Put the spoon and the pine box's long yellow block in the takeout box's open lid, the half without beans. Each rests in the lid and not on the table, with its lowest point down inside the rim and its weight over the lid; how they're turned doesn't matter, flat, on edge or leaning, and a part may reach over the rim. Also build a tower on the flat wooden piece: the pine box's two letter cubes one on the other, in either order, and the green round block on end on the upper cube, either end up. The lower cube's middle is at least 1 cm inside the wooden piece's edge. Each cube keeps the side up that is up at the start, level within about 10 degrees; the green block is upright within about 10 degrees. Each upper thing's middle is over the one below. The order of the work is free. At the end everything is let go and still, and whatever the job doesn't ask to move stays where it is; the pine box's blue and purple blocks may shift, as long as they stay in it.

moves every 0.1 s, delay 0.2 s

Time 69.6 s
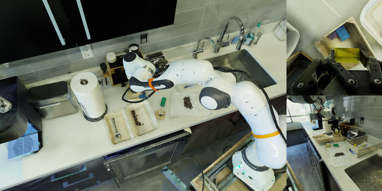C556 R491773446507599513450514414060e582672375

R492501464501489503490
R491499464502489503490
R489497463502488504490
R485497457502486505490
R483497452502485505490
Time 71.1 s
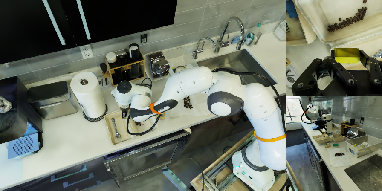C556 R473774402492598517494516402060e580658361

R487515467501489505490
R490525473501492504490
R493529482500495503490
R494532491500498503490
R494530497500499503490
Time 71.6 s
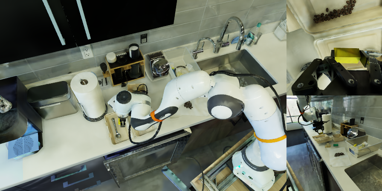C556 R469778390487598516507517402060e579659358

R493525500501500504490
R492520501501501504490
R491515501501501504490
R490511500501501504490
R489510500501501504490
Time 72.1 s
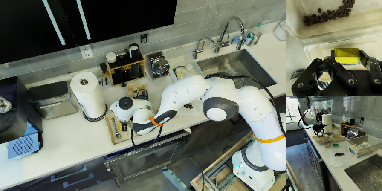C556 R470789388487598516510517402060e576663359

R489510500501502503490
R489511500501502503490
R489511500501502503490
R490509500501502504490
R490506500501502504490
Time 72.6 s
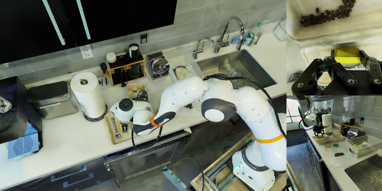C556 R470792388487598516510517402060e575665359

R490503500501502504490
R490501500500502504490
R490500500500502504490
R490501500500502503490
R493502500
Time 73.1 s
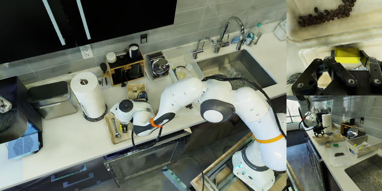C556 R470794388487598516510517402060e574666359

R495502500
R497501500
hold
hold
hold
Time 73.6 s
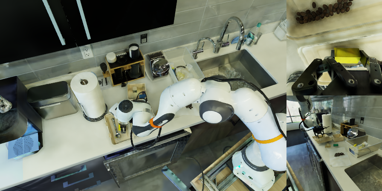C556 R467794388485598516508517402060e574668359

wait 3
R501503500
R500506500
R500506500500500500514
R499505500500500500513
R498503500500500501513
R498502500500500501507
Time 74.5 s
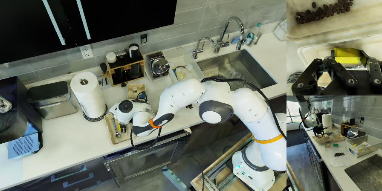C556 R467795388485598516508518402063e574668359

hold
hold
hold
hold
hold
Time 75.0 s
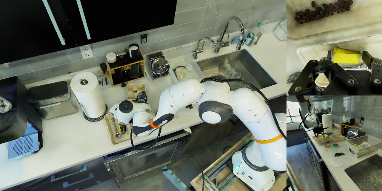C556 R467795389484597516508518402073e573669359

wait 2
R503487498
R507474495
R510462498500503500500
R515453501499507500500
R520452508498515499500
R524455515496521499500
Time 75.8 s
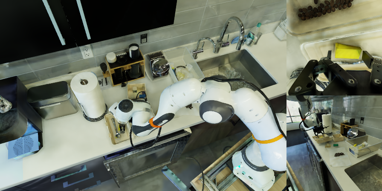C556 R465791389482597517506519402073e574667359

R526461521494525499500
R526465524494526500500
R526471526493526500473
R526476527493527500473
R525482528493527501476
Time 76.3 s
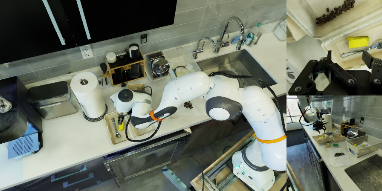C556 R467776398484597520480517403071e578659358

R524486530493527501487
R522491532493527501500
R521494533493527501500
R519496534493527501500
R518499535492527502500
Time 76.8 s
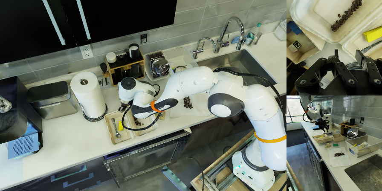C556 R473771412487597521449511415045e581656360

R516501535492527502500
R514503536492527502500
R513505536492527502500
R512505536492527502500
R511505536492527502500
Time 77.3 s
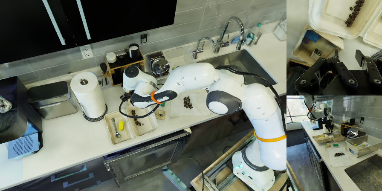C556 R479770427490597520423505437045e582658364

R511505537492527503500
R511505537492527503500
R511505537492527503500
R510507535492526503500
R508508534492526503500
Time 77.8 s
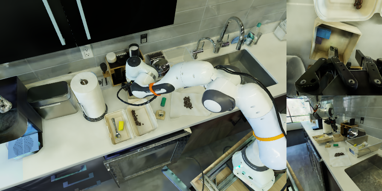C556 R484770442492598519407500463045e581663368

R505518527493520503500
R503527521494515502500
R500535512494509502500
R498536505494505501500
R497532502495503501500
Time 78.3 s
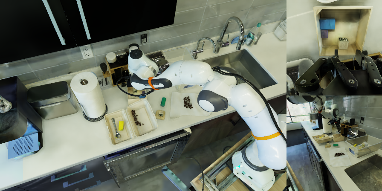C556 R487774456494598518400496492045e580673373

R497521500495501501500
R498516499495501501500
R499512499495501501500
R501512499495501501500
R502510498495501501500
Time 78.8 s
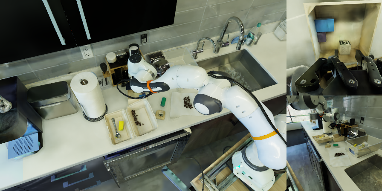C556 R486783457495598518400496494045e579681375

R503511498495501501500
R503511498495501501500
R502512498495501501500
R502512498495501501500
R502510498495501501500
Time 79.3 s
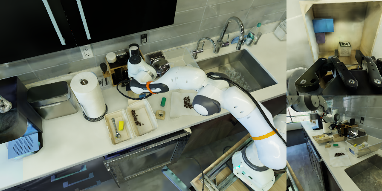C556 R486786458495598518400496494045e578684376

R502507498495501501500
R503505498495501501500
R503503497495501501500
R504503497495501501500
R504503496495501501500
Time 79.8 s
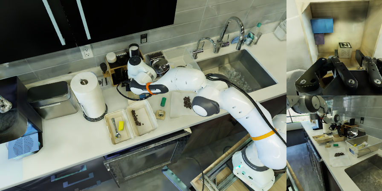C556 R485788458495598518400496494045e578687376

R504503497495501501500
R503502497496500500500
R500501497
R499500498
R498500498
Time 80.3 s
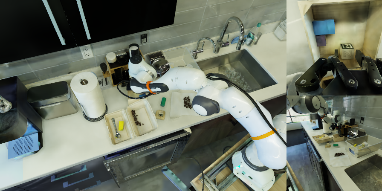C556 R487789458494599514400495497045e578687377

hold
hold
hold
hold
hold
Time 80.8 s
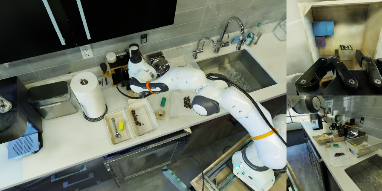C556 R486789457494599513400495496045e579688377

R499502501500501501500
R498504501498502502500
R497507501499502502500
R497508501
R498509501
R497508501
R497508501
R498508501
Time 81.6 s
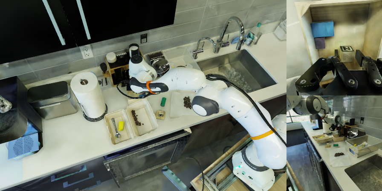C556 R486791458493599512400494497045e579690378

R498506501
R498503501
R497501502
R497500502
R497500501
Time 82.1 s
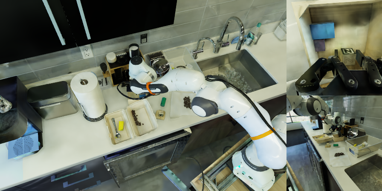C556 R486793457494599511400494497045e579692378

R498500501
R498500501
R498500501
hold
hold
hold
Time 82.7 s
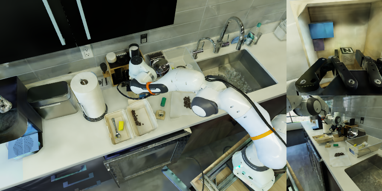C556 R486793458493599512400493497045e579692378

hold
hold
hold
R501500500500501500460
R501500500500500500460
R501500500500500500460
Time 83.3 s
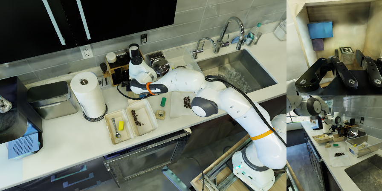C556 R485793458492599512400493498044e579692378

R501500499500500500468
R501501499499500500470
R501501499499500500470
R501501499499500500470
hold
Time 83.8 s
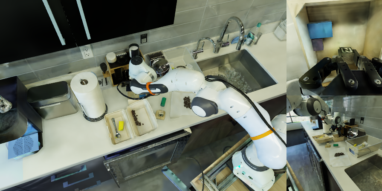C556 R485793458492599512400492498030e579692378

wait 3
R503495495
R505490490
R506479488
R508468487
R508451488
R509437488
R517434480501501498490
R525436471500502497490
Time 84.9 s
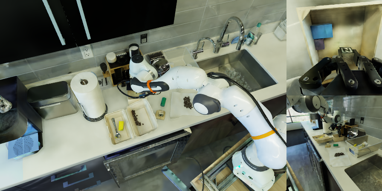C556 R486787456491599511400491498030e580684377

R536454462500504496490
R544471457500506496490
R548484456501508496490
R541491467501506496490
R541492467502506496490
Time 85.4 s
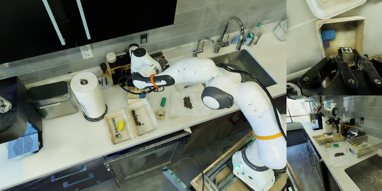C556 R491771448492599510400492501030e584664372

R540491468503507497490
R542490465503508497490
R534489473503506498490
R535488472503505498490
R537487472504506498490
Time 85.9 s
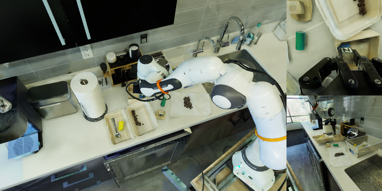C556 R502772435496599509401495510030e588651365

R541488469504507497490
R533488475504505498490
R533488473504505498490
R534487472504505498490
R537488469504506498490
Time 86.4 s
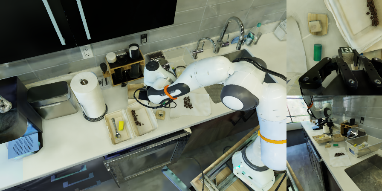C556 R513772425499600509401498517030e592643359

R529488477504505499490
R530491476503505499490
R530494476503506499490
R531497475504506499490
R523496482504504499490
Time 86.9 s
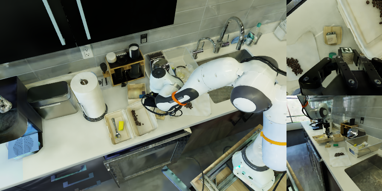C556 R523773414502600509403500524030e597636354

R514501490504502500490
R507505498503501501490
R503508503503500501490
R501509505503500501490
R499509507503500500490
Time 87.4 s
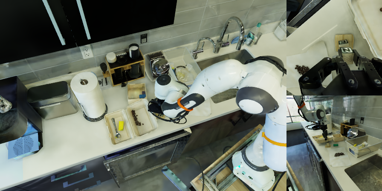C556 R530776407504599510404501528030e599634351

R497508507503500500490
R496507508503500500490
R495506508503500501490
R495506509503500501490
R495506509503500501490
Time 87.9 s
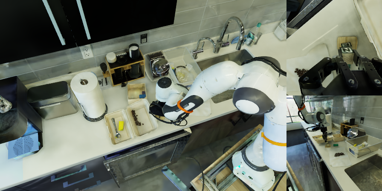C556 R532781406505599510404502528030e597635352

R495503509503500501490
R495500509503500501490
R494497509503500501490
R494496509503500501490
R494495509503500501490
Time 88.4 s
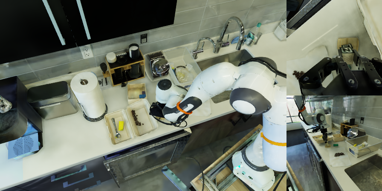C556 R532784406504599510404501528030e596637352

R495495509
R496496508
R496497505
R497498502
R498499500
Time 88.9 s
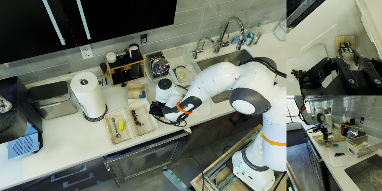C556 R531783408503599512404500528030e596637352

hold
hold
hold
hold
hold
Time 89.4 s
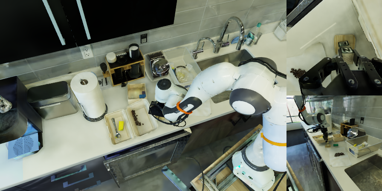C556 R530783408503599513404500528030e595637352

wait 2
R499500500501500503490
R498500500502499506490
R499502500502499506490
R502504499501500504490
R504505498
R503505499
R503504499499500501522
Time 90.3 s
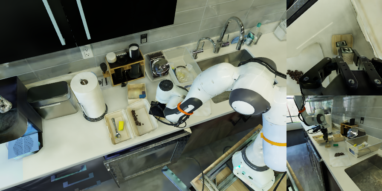C556 R529783409499599515404495527030e595637352

R503502499499500501522
R502501499499500501522
R502500499499500501514
R502500499499500501505
R502500499
